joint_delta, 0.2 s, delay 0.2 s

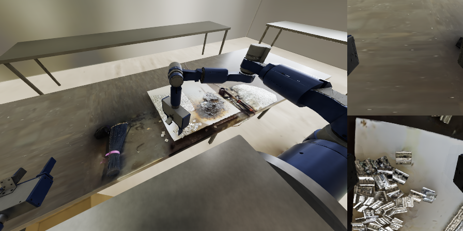R joints -8 72 6 -87 82 92 -36, 431 -185 69, 1 1 -100, 97 25 1, 85. L joints -71 -12 166 -153 76 83 -104, 450 398 135, 93 0 -36, -1 -100 -1, 86. Torso joints 557. Base. Head -25 50. Camera 114 -28 594, 58 -28 -76, -42 -91 0

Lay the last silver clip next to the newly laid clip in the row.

R497501498500497497500501 B500500500
